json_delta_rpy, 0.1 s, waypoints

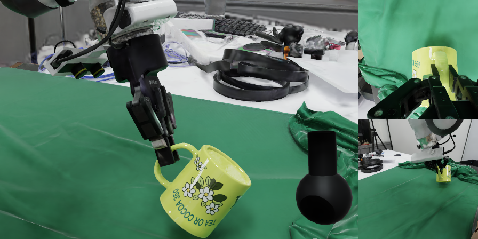R 443 -102 112, -21 -42 -88, 94 17 -31, 18. Camera -152 -398 459, 83 39 -40, 42 -91 0

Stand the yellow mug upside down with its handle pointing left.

{"arm": {"position": {"x": -3.9, "y": 19.2, "z": -20.7}, "rotation": {"roll": -15.4, "pitch": -7.5, "yaw": -5.0}, "grip": 0.00}}
